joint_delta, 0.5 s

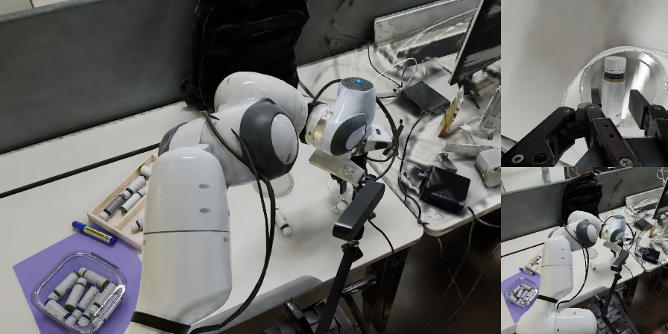R joints -25 60 -35 -86 32 131 -2, 392 -572 44, -13 -4 -99, 92 36 -13, 30. Camera -171 6 1002, 59 -30 -75, -44 -90 0

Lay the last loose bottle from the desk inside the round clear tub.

R501494500495502503496495
